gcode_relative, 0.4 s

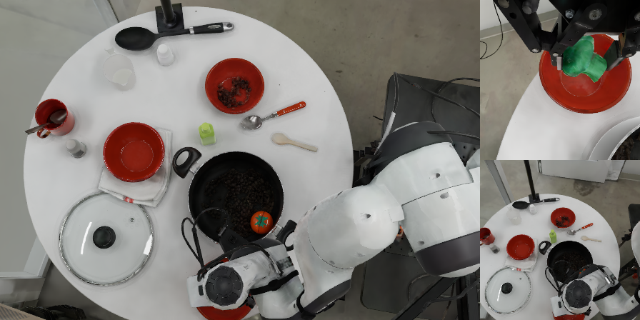R 497 286 116, -5 1 -100, 90 -43 -5, 58. Camera 500 254 1437, 3 -21 -98, -98 -18 1

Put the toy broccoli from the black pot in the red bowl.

G91 G1 X0.3 Y-0.3 Z-31.5 A0.1 B-0.8 C-0.2 S17.4
